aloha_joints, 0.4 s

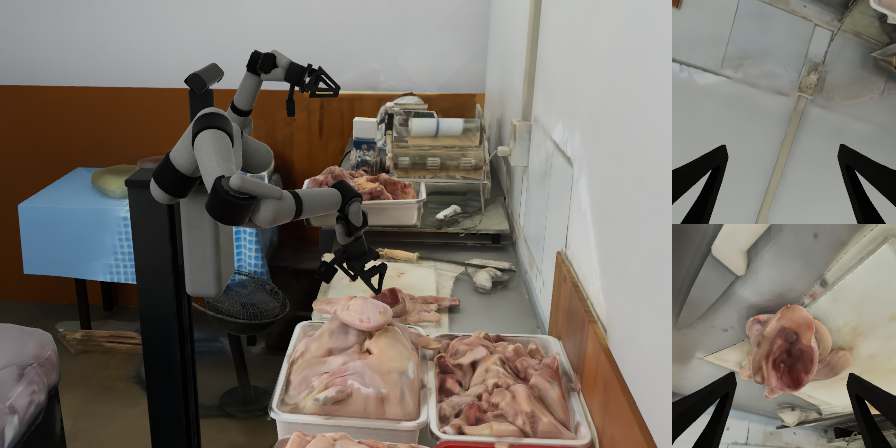R joints -51 58 -57 -122 -94 -61 -22, 389 -106 112, 25 22 -94, -65 76 1, 89. L joints 34 73 127 -136 21 -46 -82, 274 257 498, 93 2 -37, -15 94 -32, 89. Camera 509 -1748 861, -11 93 -34, 99 12 0
[0.589, 1.269, 2.224, -2.381, 0.368, -0.807, -1.438, 0.99, -0.882, 1.017, -0.999, -2.128, -1.646, -1.062, -0.387, 0.99]

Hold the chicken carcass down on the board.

[0.589, 1.269, 2.224, -2.381, 0.368, -0.807, -1.438, 0.99, -0.864, 0.993, -1.011, -2.100, -1.700, -1.044, -0.355, 1.00]
